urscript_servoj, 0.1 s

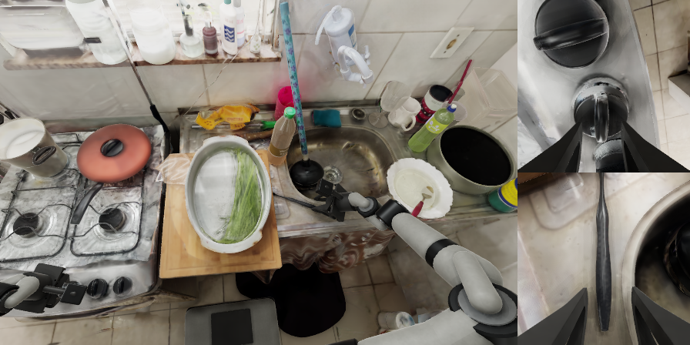R joints 51 127 33 -101 68 -12 -42, 430 -332 24, 29 58 -76, 90 -43 1, 36. L joints -47 91 -78 -104 -18 -8 -43, 266 412 19, -1 0 -100, -96 29 1, 32. Camera 160 -61 799, 46 -11 -88, -13 -99 6
servoj([0.8883, 2.2165, 0.5706, -1.7691, 1.1952, -0.2152, -0.7386]) # right
rq_move(153) # right
servoj([-0.8159, 1.5921, -1.3563, -1.8183, -0.3229, -0.1328, -0.7439]) # left
rq_move(166) # left

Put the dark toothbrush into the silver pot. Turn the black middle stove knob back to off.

servoj([0.9150, 2.2359, 0.5815, -1.7594, 1.1993, -0.2238, -0.7333]) # right
servoj([-0.8063, 1.5807, -1.3555, -1.8096, -0.3273, -0.1202, -0.7362]) # left
rq_move(168) # left
